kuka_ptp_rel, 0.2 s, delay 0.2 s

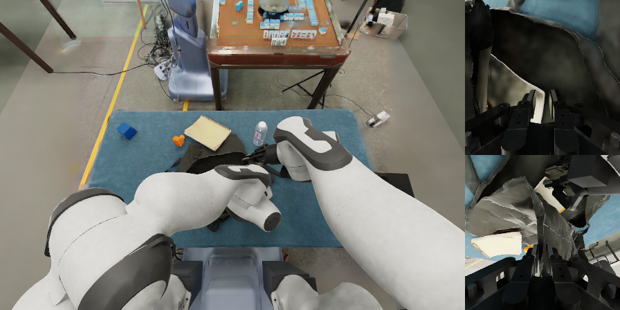R joints 48 4 -43 -138 71 128 32, 500 -71 202, 13 73 -67, -85 43 30, 10. L joints -8 30 -35 -133 89 127 -100, 439 -25 35, 56 33 -76, -66 -38 -65, 19. Camera 225 -18 890, 39 1 -92, 0 -100 -1

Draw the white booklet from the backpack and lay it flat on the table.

R: GRIP(0.4)
L: PTP_REL {A1 -0.05, A2 0.34, A3 0.07, A4 0.43, A5 0.05, A6 -0.10, A7 0.14}
L: GRIP(19.4)
